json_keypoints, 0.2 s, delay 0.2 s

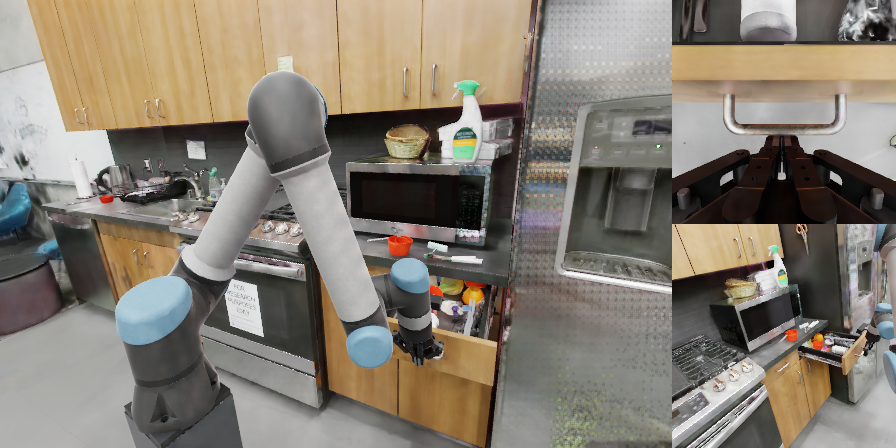R 444 -299 -99, 29 4 -96, 14 -99 0, 1. Camera -204 -552 483, 76 57 -31, 59 -81 -6
{"arm": {"points": [408.9, -303.0, 15.9, 442.1, -288.1, -99.0, 445.0, -309.3, -98.9]}}

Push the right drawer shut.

{"arm": {"points": [432.2, -301.5, 14.9, 469.5, -285.6, -98.5, 472.4, -305.7, -98.5]}}
